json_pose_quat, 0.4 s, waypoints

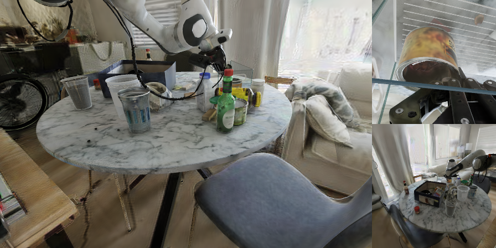R 850 -298 66, 42 -26 -87, 53 85 0, 5. Camera 94 -646 275, 70 55 -46, 60 -80 -4
{"arm": {"position": [0.850, -0.298, 0.066], "rotation": [0.245, 0.268, 0.929, -0.071], "gripper": 0.005}}

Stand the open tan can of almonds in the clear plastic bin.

{"arm": {"position": [0.849, -0.299, 0.067], "rotation": [0.247, 0.268, 0.928, -0.071], "gripper": 0.000}}
